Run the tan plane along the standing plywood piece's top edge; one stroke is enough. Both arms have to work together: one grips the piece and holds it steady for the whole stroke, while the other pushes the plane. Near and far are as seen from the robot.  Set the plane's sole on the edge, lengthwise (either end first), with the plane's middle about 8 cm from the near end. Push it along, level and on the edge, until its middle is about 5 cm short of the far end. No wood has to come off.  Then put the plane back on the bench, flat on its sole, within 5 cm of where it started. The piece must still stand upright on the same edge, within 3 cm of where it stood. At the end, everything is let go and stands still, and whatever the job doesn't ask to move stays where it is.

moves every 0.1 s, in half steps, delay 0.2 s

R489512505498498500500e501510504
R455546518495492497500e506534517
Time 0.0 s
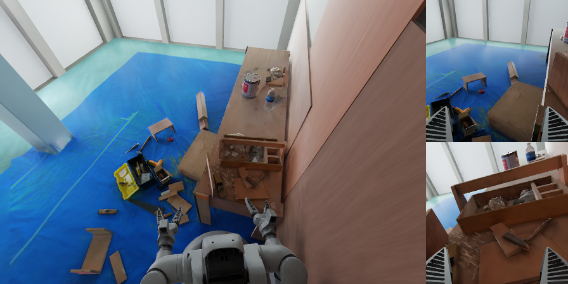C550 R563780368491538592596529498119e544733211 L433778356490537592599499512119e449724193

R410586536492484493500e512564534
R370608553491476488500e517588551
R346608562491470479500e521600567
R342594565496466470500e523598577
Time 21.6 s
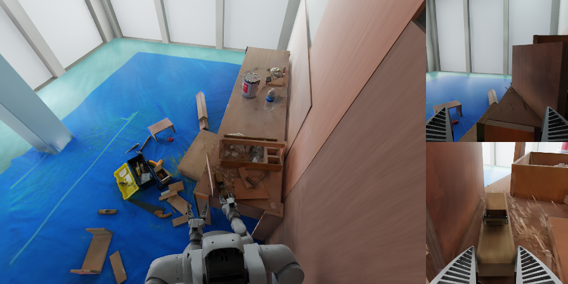C550 R516822397479544587597499524051e547764240 L470812378499510600600500501119e429764231

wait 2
R502504502
R502508500
R500510500
R500510502
R500510502
R500508502e513506505
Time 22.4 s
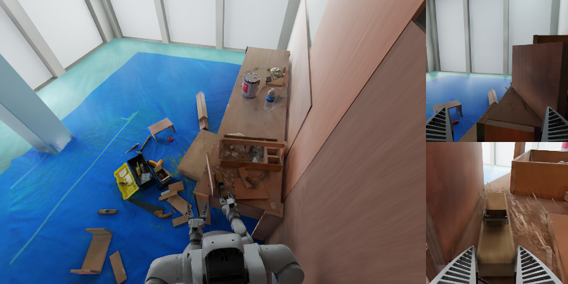C550 R516824396479544587597499524051e548764240 L470812378499510600600500501119e429764231

R500504502e513506503
R498504500
R498504498
R498504498
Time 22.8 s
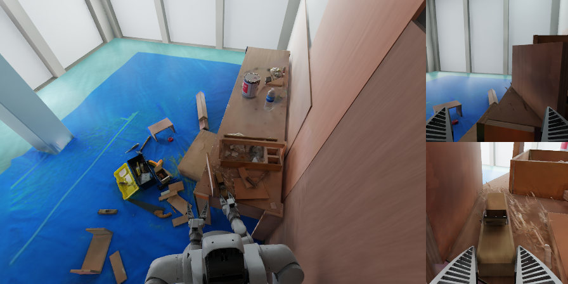C550 R517824397479544587597499524051e549765241 L470812378499510600600500501119e429764231

R498504498
R498504498
R498504498
R498504498
R497504497498500500518
R497504497498500500518
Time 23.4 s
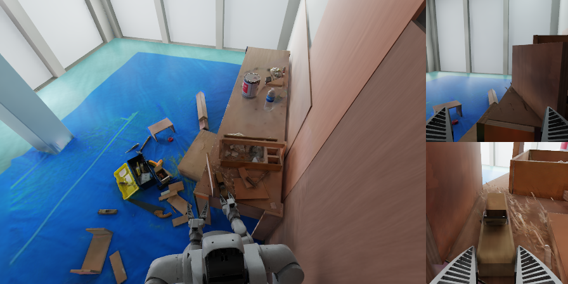C550 R517824397479544587597499524051e549765241 L470812378499510600600500501119e429764231

R498504498498500500517
R496502499500498500505
R495502497
R497502497
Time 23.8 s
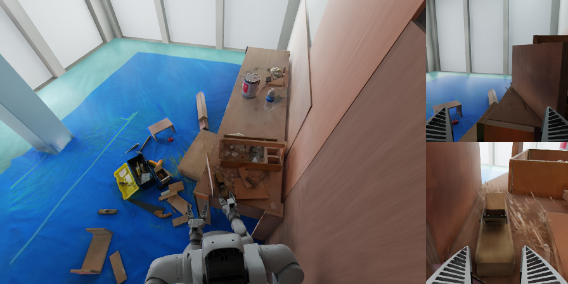C550 R517825397479544587597499523066e549765241 L470812378499510600600500501119e429764231

R497502497
R502474489498500500507
R506446480498500500507
R509428474502500500530
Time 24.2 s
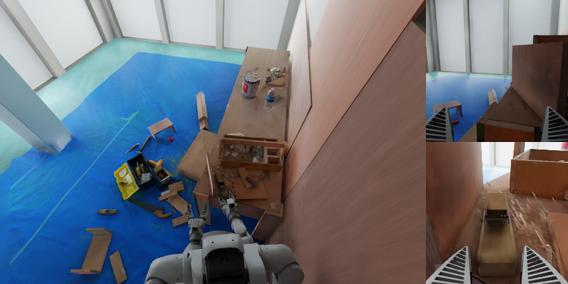C550 R516822396478545587597500524071e549763239 L470812378499510600600500501119e429764231

R510430469502500498527
R508460480500500498515
R507486492
R504498499
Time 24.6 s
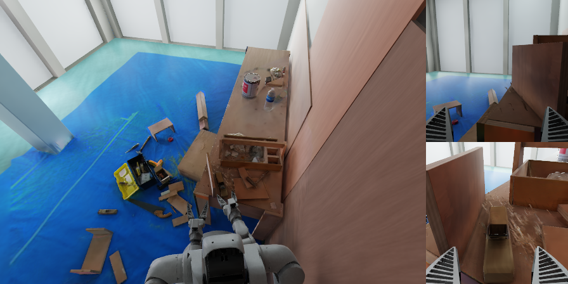C550 R517811391478544587597500524099e550761235 L470812378499510600600500501119e429764231

R504496501
R504496501
R504496501
hold
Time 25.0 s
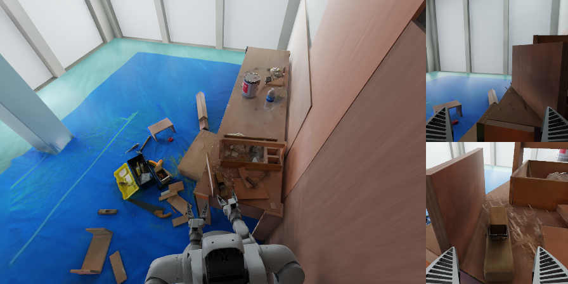C550 R517811391478545587597500524099e550760234 L470812378499510600600500501119e429764231

hold
hold
hold
hold
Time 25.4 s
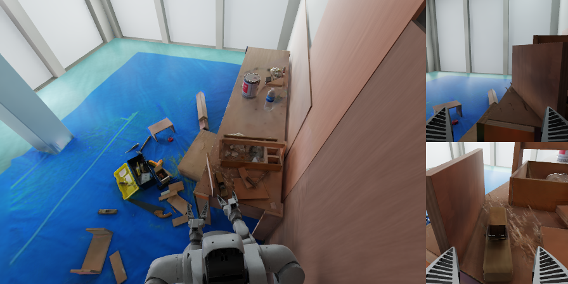C550 R518811391479545587597499524099e550760234 L470812378499510600600500501119e429764231

hold
hold
hold
hold
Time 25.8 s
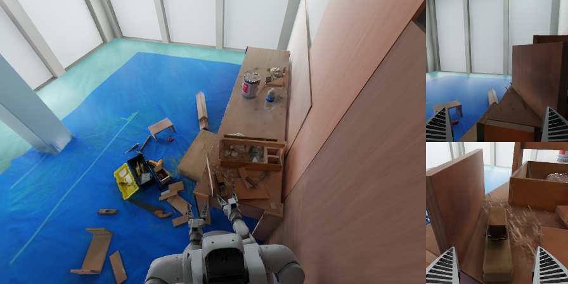C550 R518811391479545587597499524099e550760234 L470812378499510600600500501119e429764231

hold
hold
hold
hold
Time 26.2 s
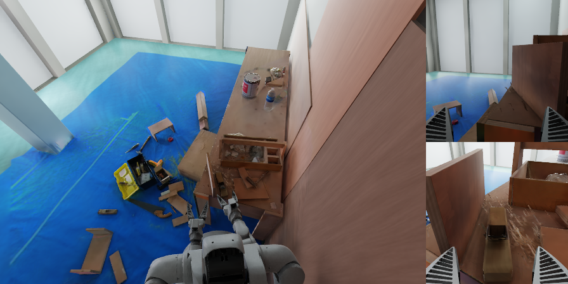C550 R518811391479545587597499524099e550760234 L470812378499510600600500501119e429764231

done
